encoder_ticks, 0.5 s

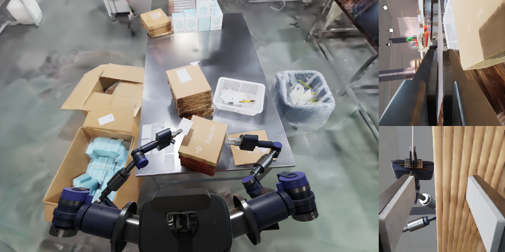R joints 120 -94 -14 -67 48 127 -17, 474 -303 225, 18 98 -1, -6 0 -100, 37. L joints 72 85 -59 -101 -27 34 102, 524 18 312, 53 -82 -20, -9 18 -98, 2. Camera -120 -28 1433, 52 -1 -86, -6 -100 -2
3408,974,1889,1286,2589,3492,1857,37,2869,3016,1379,904,1740,2433,3208,2

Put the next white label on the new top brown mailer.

3410,959,1884,1281,2586,3482,1856,37,2544,2987,1533,1153,1340,2518,3359,0
